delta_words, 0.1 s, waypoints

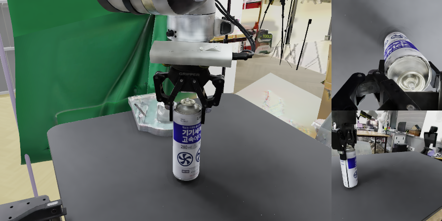R 46 291 568, 0 100 0, -98 0 17, 61. Camera 442, 0 43 90, 100 0 0

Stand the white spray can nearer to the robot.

R left 46 up 35 near 17 tipleft 1 close 40
